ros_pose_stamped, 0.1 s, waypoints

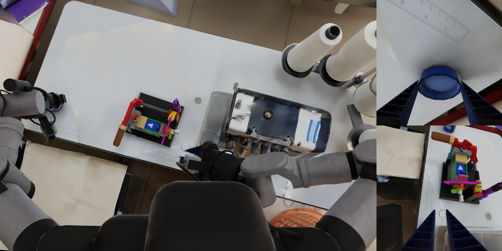R 240 4 140, 28 68 -67, 96 -20 20, 21. L 436 491 15, 21 6 -98, -27 96 0, 72. Camera 145 -1 1159, 18 0 -98, 0 -100 0
right_pose: {position: {x: 0.2398, y: 0.0038, z: 0.1400}, orientation: {x: -0.684, y: -0.607, z: -0.363, w: 0.178}}
right_gripper: {position: 0.0208}
left_pose: {position: {x: 0.4360, y: 0.4914, z: 0.0150}, orientation: {x: -0.135, y: 0.985, z: 0.017, w: 0.107}}
left_gripper: {position: 0.0719}

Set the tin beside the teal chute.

right_pose: {position: {x: 0.2398, y: 0.0037, z: 0.1399}, orientation: {x: -0.684, y: -0.607, z: -0.363, w: 0.178}}
right_gripper: {position: 0.0225}
left_pose: {position: {x: 0.4353, y: 0.4813, z: 0.0285}, orientation: {x: -0.137, y: 0.984, z: 0.013, w: 0.109}}
left_gripper: {position: 0.0320}
